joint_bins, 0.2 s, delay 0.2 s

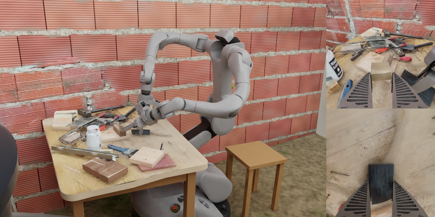R joints 19 -16 -128 -89 5 2 56, 519 -29 24, 14 -4 -99, 30 95 0, 60. L joints 57 45 30 -96 -30 34 -42, 618 55 92, 42 -73 -54, -87 -50 1, 56. Camera 985 1693 816, -31 -89 -34, -94 33 0

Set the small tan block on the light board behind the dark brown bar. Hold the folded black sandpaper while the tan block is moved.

128 128 128 127 128 128 128 114 119 122 134 137 132 128 126 94
